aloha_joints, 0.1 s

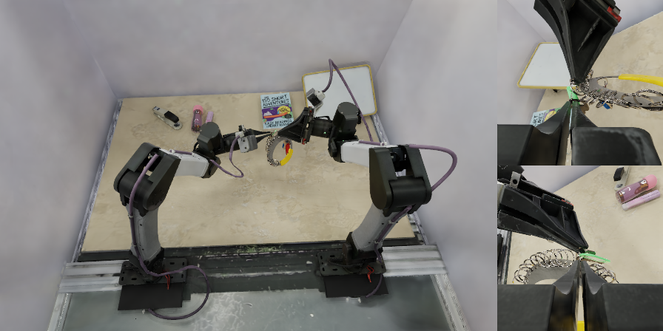R joints 4 100 51 47 -70 19, 381 -113 207, 28 96 -2, 89 -27 -36, 2. L joints -32 114 58 63 47 30, 382 -66 196, 18 -98 8, -79 -19 -58, 2. Camera -149 13 879, 52 -2 -86, -4 -100 -1
[-0.555, 1.990, 1.012, 1.107, 0.819, 0.526, 0.02, 0.064, 1.746, 0.885, 0.821, -1.216, 0.334, 0.02]

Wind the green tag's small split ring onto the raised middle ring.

[-0.555, 1.992, 1.006, 1.110, 0.815, 0.521, 0.00, 0.064, 1.746, 0.885, 0.821, -1.215, 0.334, 0.00]
